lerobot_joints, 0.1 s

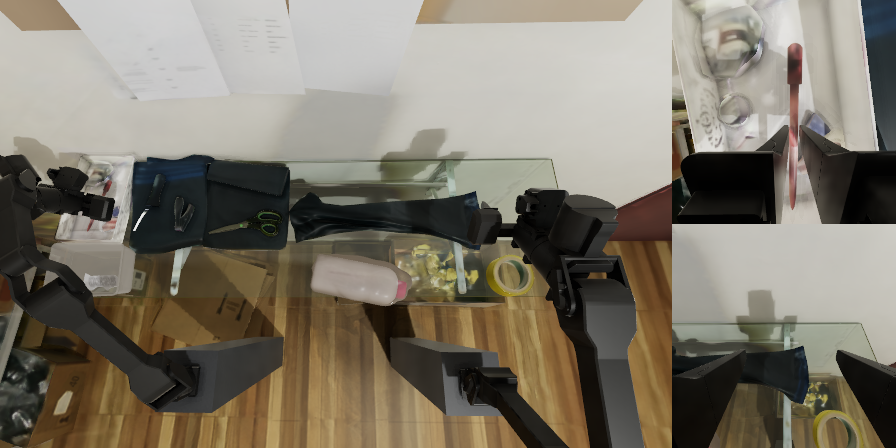R joints 0 69 74 -44 0 0, 350 -349 285, 77 1 -64, 0 -100 -1, 85. L joints 36 140 127 -63 9 47, 446 643 52, 29 1 -96, -20 -98 -7, 8. Camera 135 -37 861, 30 2 -95, 0 -100 -2
{"right_j1.pos": 0.0, "right_j2.pos": 69.2, "right_j3.pos": 74.0, "right_j4.pos": -44.5, "right_j5.pos": -0.2, "right_j6.pos": 0.3, "right_grip.pos": 99, "left_j1.pos": 36.4, "left_j2.pos": 140.3, "left_j3.pos": 127.4, "left_j4.pos": -62.9, "left_j5.pos": 9.4, "left_j6.pos": 47.1, "left_grip.pos": 9}

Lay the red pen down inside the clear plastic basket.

{"right_j1.pos": 0.0, "right_j2.pos": 69.2, "right_j3.pos": 74.0, "right_j4.pos": -44.5, "right_j5.pos": -0.2, "right_j6.pos": 0.3, "right_grip.pos": 99, "left_j1.pos": 36.8, "left_j2.pos": 138.4, "left_j3.pos": 126.7, "left_j4.pos": -64.0, "left_j5.pos": 9.5, "left_j6.pos": 47.7, "left_grip.pos": 0}
